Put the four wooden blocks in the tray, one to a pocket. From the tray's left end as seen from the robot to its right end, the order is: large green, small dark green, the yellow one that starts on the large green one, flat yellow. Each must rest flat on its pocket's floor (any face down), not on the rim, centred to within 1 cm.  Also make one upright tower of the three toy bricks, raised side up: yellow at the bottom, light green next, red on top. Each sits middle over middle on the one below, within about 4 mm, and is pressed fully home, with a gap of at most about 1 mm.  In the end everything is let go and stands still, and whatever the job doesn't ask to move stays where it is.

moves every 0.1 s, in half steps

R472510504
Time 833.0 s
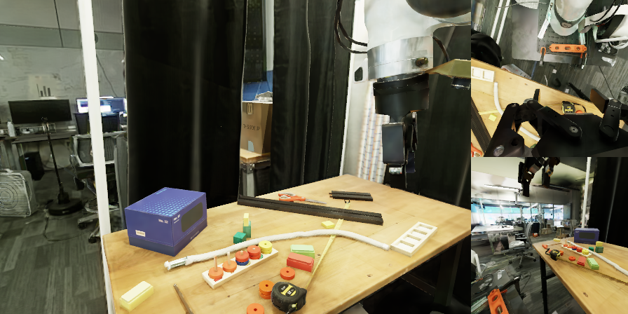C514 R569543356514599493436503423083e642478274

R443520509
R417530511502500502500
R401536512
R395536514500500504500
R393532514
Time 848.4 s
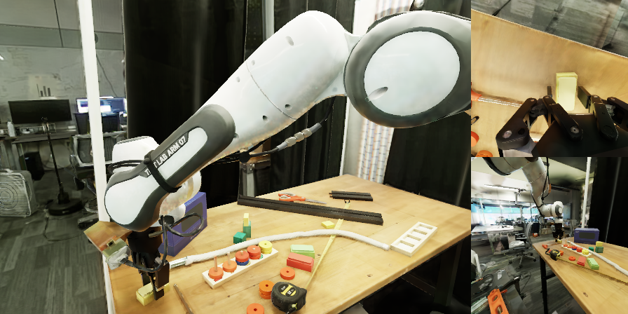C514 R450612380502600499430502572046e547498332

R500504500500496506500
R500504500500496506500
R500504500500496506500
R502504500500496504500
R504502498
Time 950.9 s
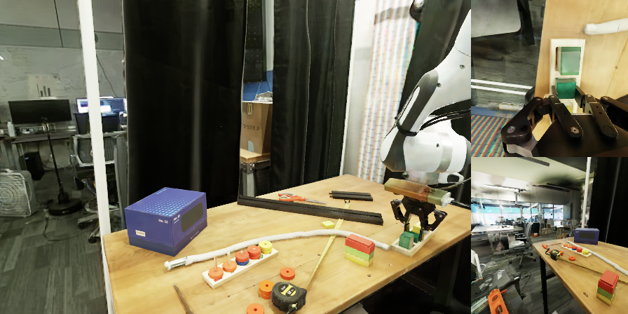C514 R628610428500600500439500579031e606470340

R500500502500500500523
R500500502500500500523
R500500502500500500516
R500500502500500500508
hold
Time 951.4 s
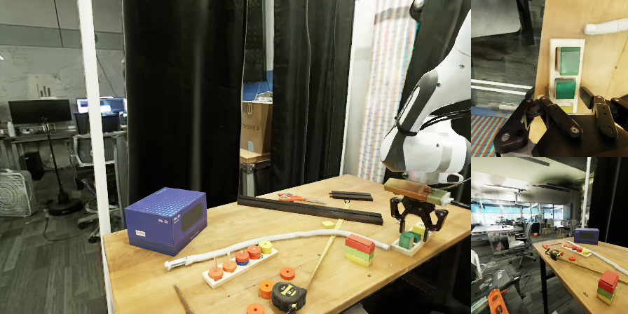C514 R628610428500600500439500579054e606470340

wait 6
R500484500
R500468500
R490442505500484500488
R480418505498468500488
R455410510498456500491
R435412512496448502500
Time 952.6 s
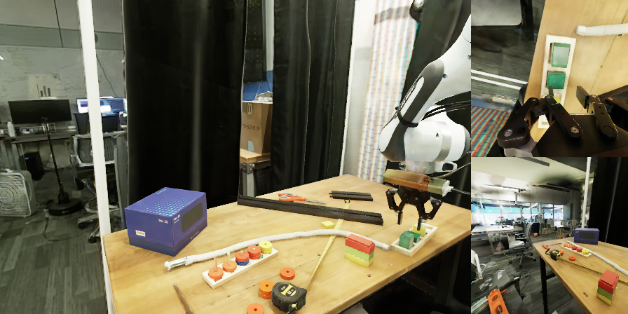C514 R625602432500600502428499570042e607469337

R419430515496446502500
R413448519496444500500
R439468511494458498500
R441478513494458498500
R439484517494456498500
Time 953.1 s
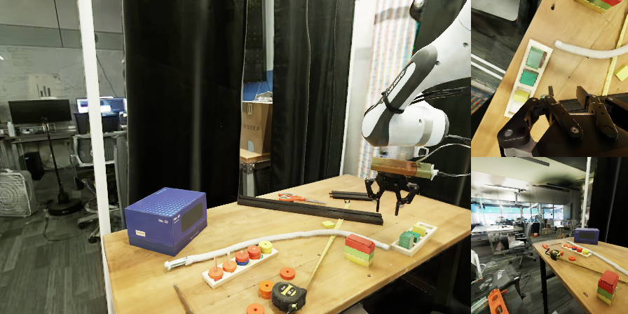C514 R611594437499600502411498546042e606468334

R455488514494466498500
R443494521494462498500
R434498526494458498500
R447498519494466498500
R439500525494464498500
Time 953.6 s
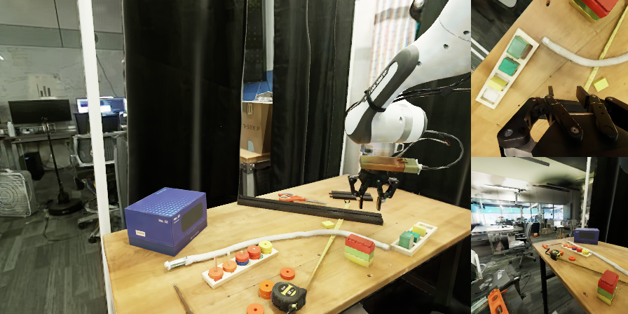C514 R600593442499600502403498524042e603469337

R432502528494458498500
R447500521494466498500
R441504525494462498500
R434506528494458498500
R449504523494466500500
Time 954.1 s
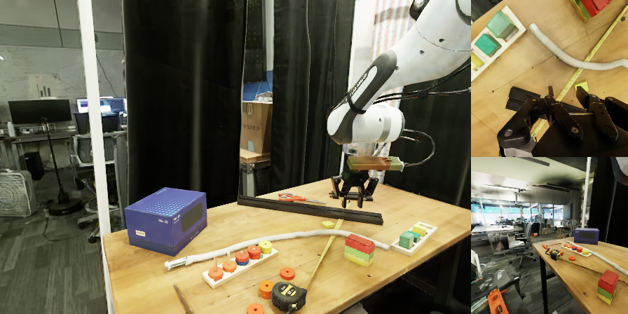C514 R588594448499600502400499500042e598472341

R447508523494468498500
R451510523494468498500
R451510521494468498500
R463508516494476498500
R471512512494478498500
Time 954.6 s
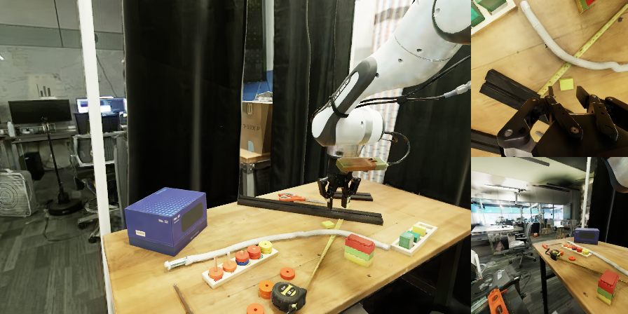C514 R580596452499600502402499483042e594475346

R480516507494480498500
R484516505494482500500
R486514503496484500500
R488512503496486500500
R490510505496486500500
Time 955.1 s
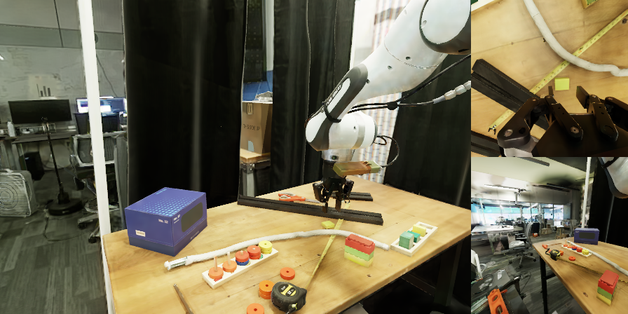C514 R576600453499600500404499472042e592477349

R490510505496488500500
R492510506498488498500
R494506504498492498500
R498502504498494498500
R500498502
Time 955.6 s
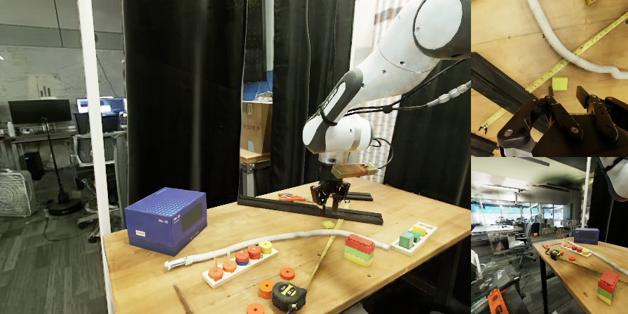C514 R574602454499600500406499467042e590478351

R502494502
R502494500
R502494500
R502496498
R504496498
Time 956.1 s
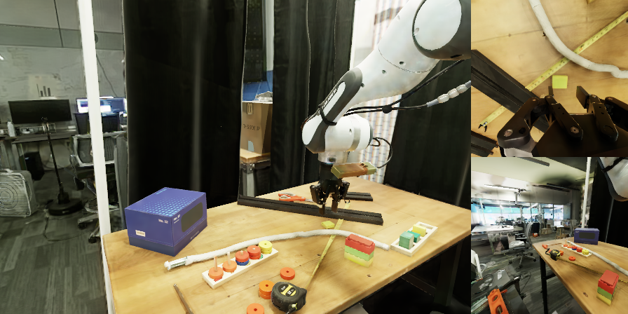C514 R574602455499600500406499466042e590478351

R504498496
R504498496
R504498498
hold
hold
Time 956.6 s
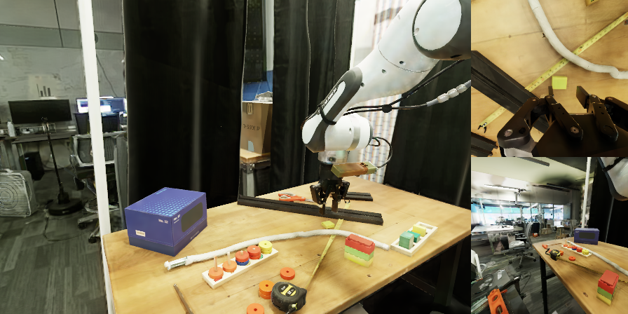C514 R574601454499600499406499466042e590478351

hold
hold
R502524506
R501548512
R499554512
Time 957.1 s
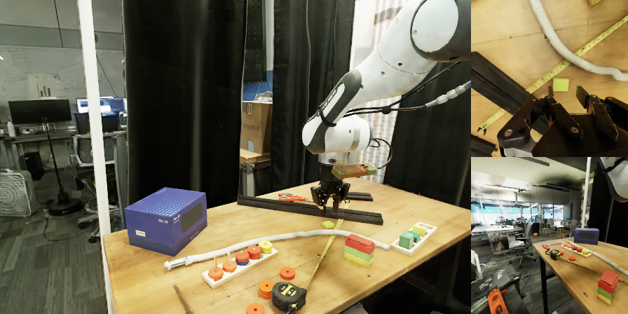C514 R575604454501600498406500465042e590479352

R497552514
R491542516
R487534515504502504500
R487528513506502506500
R487526513506502506500
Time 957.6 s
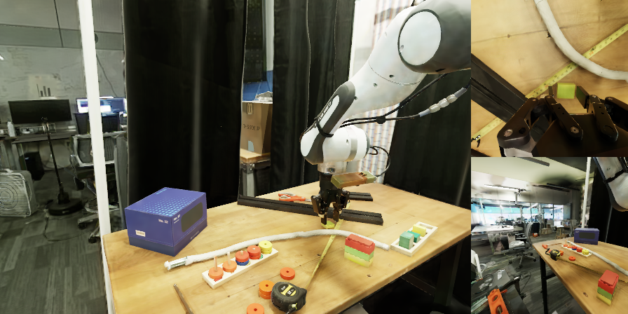C514 R576610454503600497406501465042e588482356

R487520511506502506494
R485514509506502506494
R485508509506504508500
R485506509506504508500
R485506509506502506500
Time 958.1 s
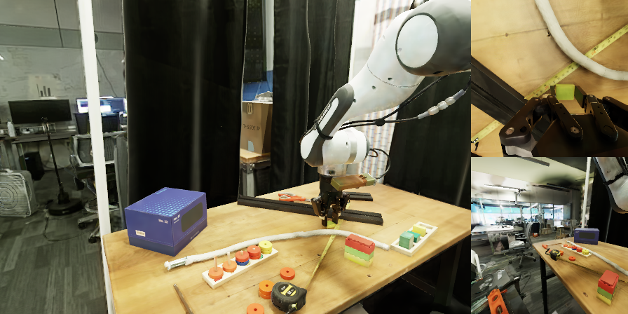C514 R576612455502600497406501465036e588483356

R487506509506502506500
R488506505504502504500
R494504502
hold
hold
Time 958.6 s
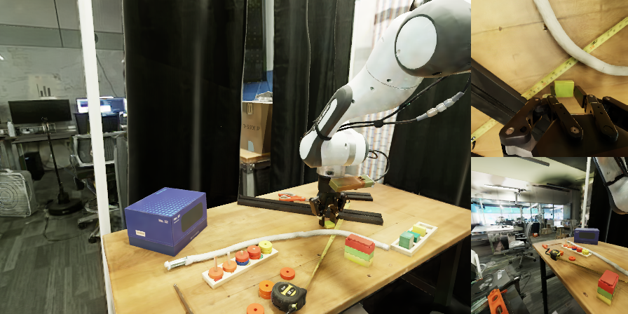C514 R574613456500600499406500466036e588484357

R500500498500500502464
R500500496500500500464
R500500496500500500467
R500500496500500500468
R500500496500500500468
R500500496500500500468
R500500496
R500500496
R500500496
R500500496
R500474496
R500450496
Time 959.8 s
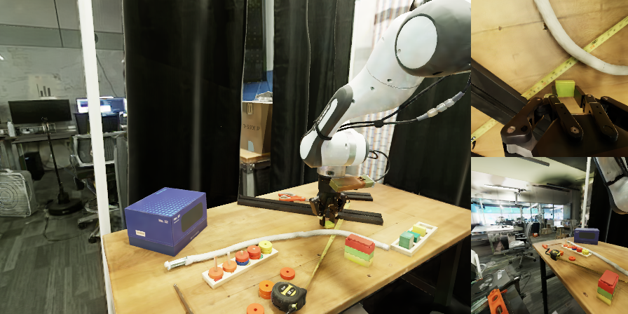C514 R574613456499600499406499466031e588483357

R512418495498496500490
R527394489498492500490
R555394483496488498490
R581406479496488496490
R594426473496488496490
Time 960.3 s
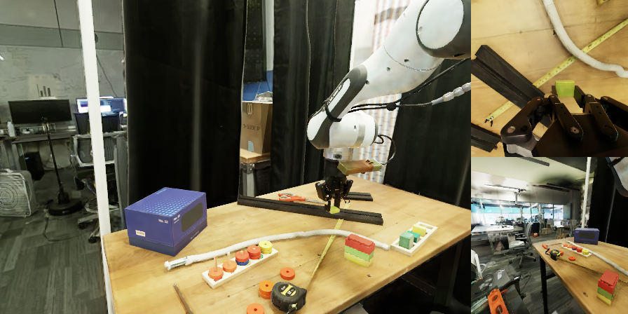C514 R578599457498600501407498463031e592478351

R602448472496488496490
R602462470496488496490
R602470470496488496490
R602476470496488496490
R604478472496486496490
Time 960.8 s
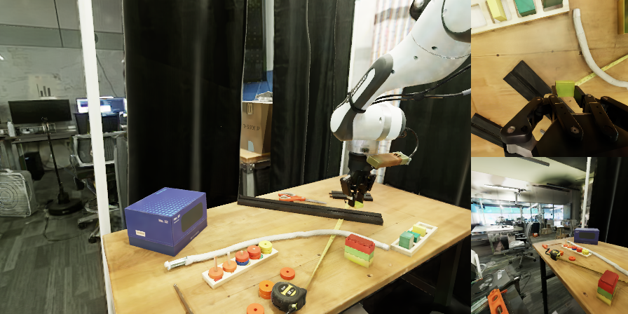C514 R597594453498600501410499456031e599474346

R602480474496486496490
R602480476496486496490
R602482476496488496490
R600482476496488498490
R602484476496488498490
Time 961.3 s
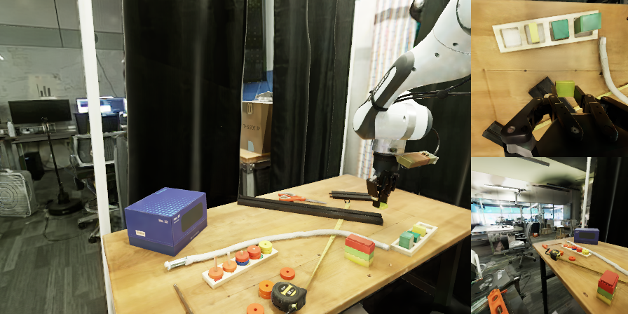C514 R615594450499600500413499450031e604473345

R601486478496488498490
R599486478496488498490
R597492477498488498490
R597498479498486498490
R595502481498488498490
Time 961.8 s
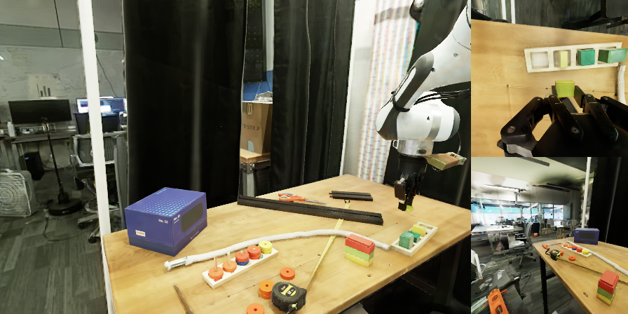C514 R633595446499600500417499444031e608472345

R581518487498488498490
R566530494498490498490
R552538501500492498490
R542540506500494498490
R535536510500494498490
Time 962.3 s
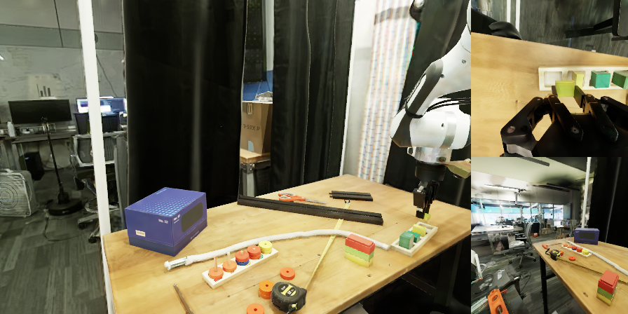C514 R644601442499600498421498439031e611474347

R525530511
R517524515
R511520517
R507518516
R507516516
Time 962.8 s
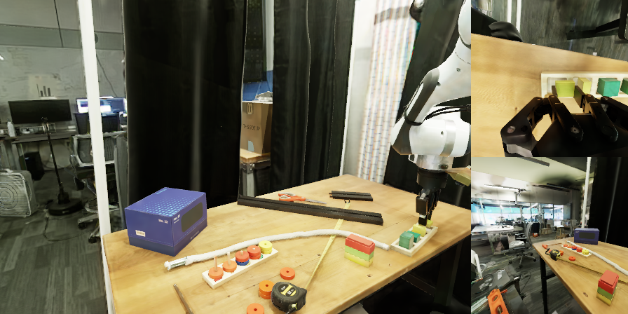C514 R645606442500600498422499438031e611475350

R507516516
R507512514
R507508514
R507502514
R507500514
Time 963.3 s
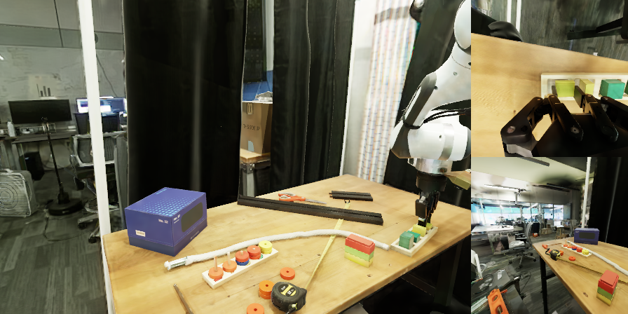C514 R645608442500600498422499438031e610476352

R507498514
R507498514
R507498514
R505498512
R505498512
R504500508
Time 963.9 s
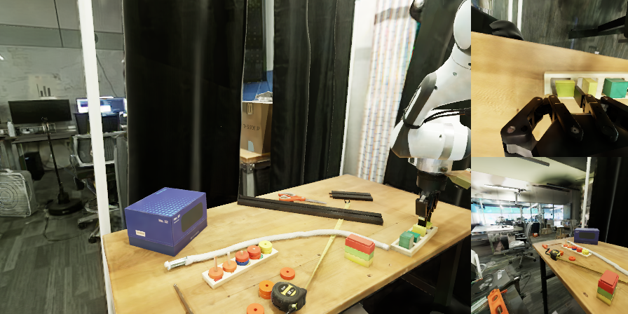C514 R646608444500600499422499438031e610477352

R502500506
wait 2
R498498496
R498498496
R498498496
R498498496
R498498496
R498498496
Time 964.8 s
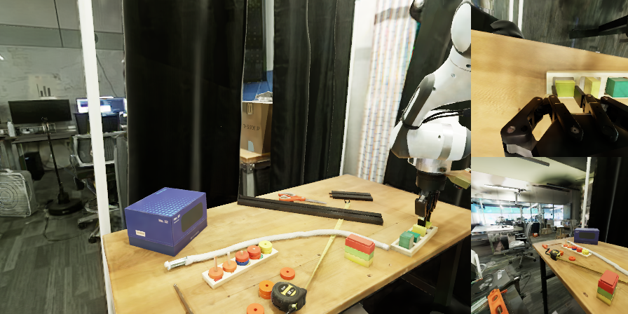C514 R646608444500600499422500438031e610477353

R498498496
R498498498
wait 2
R500498502
R502502506502500502490
R502508504
R504514504
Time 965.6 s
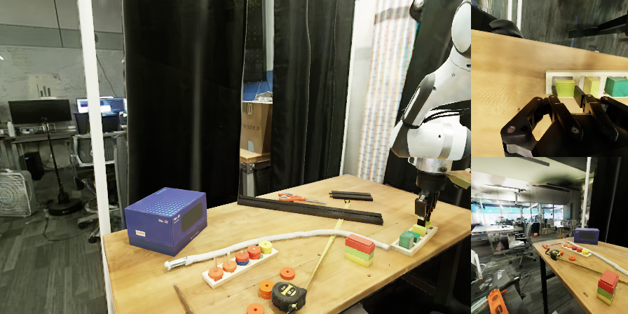C514 R646608444499600499422499438031e611477353

R504514502
R502514500
R502514500
R502512500
R502512500
R502512500
R502512500
R502510500
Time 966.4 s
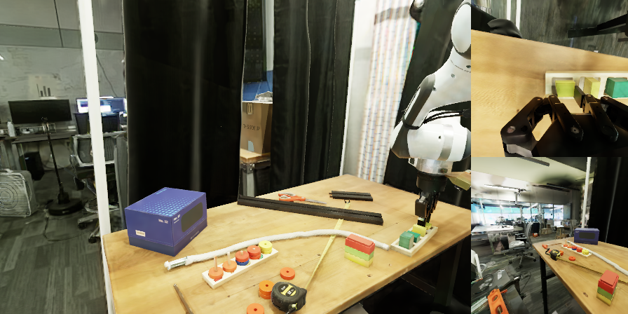C514 R646609444498600499422498438031e611478354

R504510500
R504508502
R504506502
R502504502
hold
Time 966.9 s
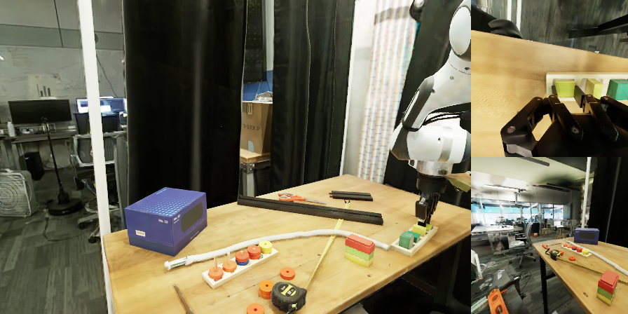C514 R647610444499600499422499438031e611478354

hold
hold
hold
hold
R498500498500500500515
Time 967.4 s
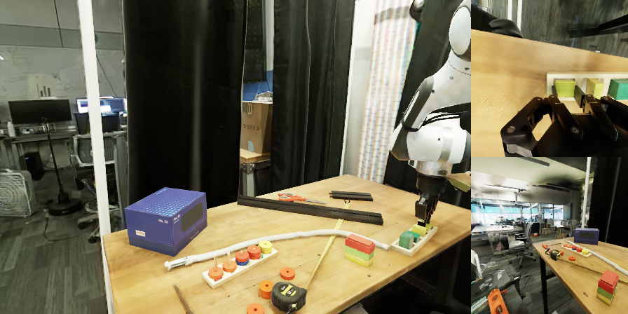C514 R647610445499600499422499438031e611478354

R498500498500500500515
R498500498500500500515
R500498498500500500509
hold
hold
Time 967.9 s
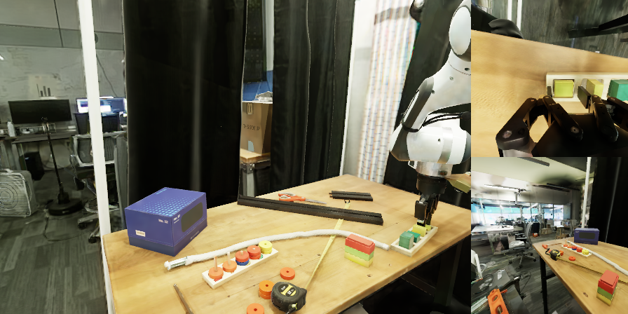C514 R647611444499600499422499438046e611478354

R500496500
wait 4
R500484500
R500472500
R498442500
R498416496
R494390492
R493370488
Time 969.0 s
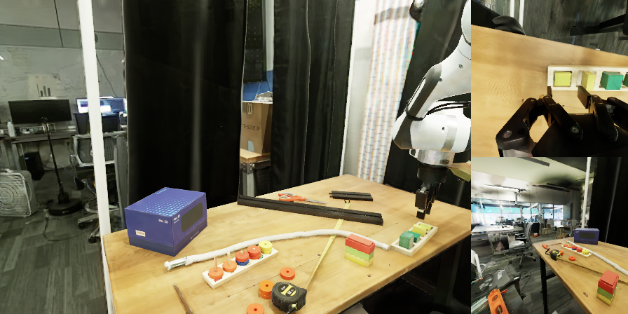C514 R646602446499600502423500437046e611475350

R481364485494504498500
R471364482492504498500
R451390479492504496500
R441418479492504496500
R441444479492504496500
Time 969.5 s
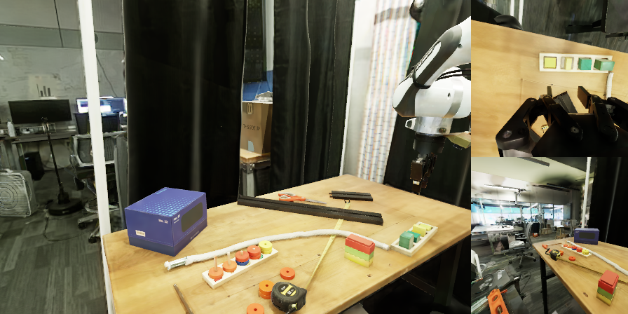C514 R638578445497600502423499436046e612468336

R445472477492506496500
R453490477492506496500
R463500476492506494500
R469502476492504494500
R477500479494504494500
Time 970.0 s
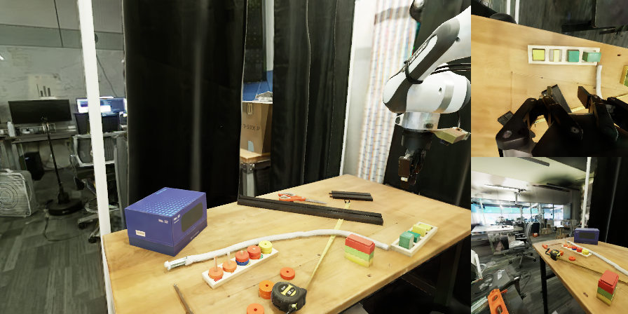C514 R629576444497600501423499436046e611467333

R481498481494504496500
R483496481494504496500
R485496483494506494500
R483498483494506494500
R487498483494504494500
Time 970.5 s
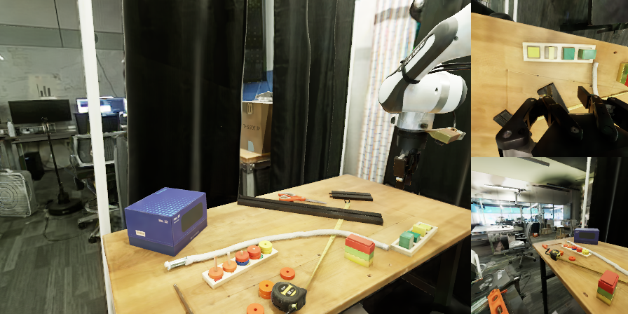C514 R625576443497600501423499436046e611467332

R493498484494504496500
R499498484496504496500
R503498484496506496500
R503498484496506494500
R503498486496504494500
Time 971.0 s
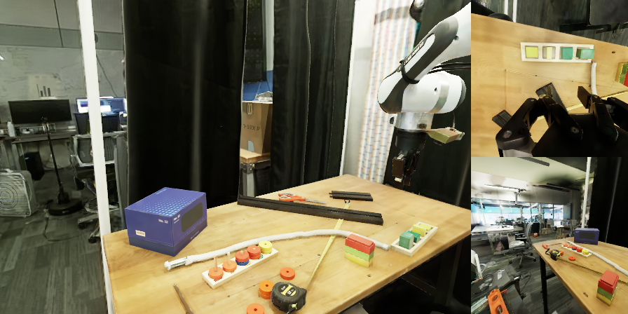C514 R625576442498600501422499437046e611467331

R503498488496504496500
R500498492
R500498494
hold
hold
